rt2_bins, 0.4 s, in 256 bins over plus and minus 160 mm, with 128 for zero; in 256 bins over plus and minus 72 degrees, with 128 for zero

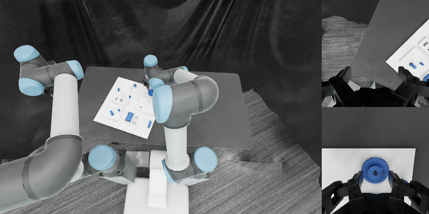R 500 33 52, 0 0 -100, -31 -95 0, 48. L 320 500 274, 0 0 -100, 42 -91 0, 85. Camera -164 -27 1056, 46 0 -89, 2 -100 1

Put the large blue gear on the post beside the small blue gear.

0 128 128 117 128 128 128 111 128 128 128 128 128 128 0
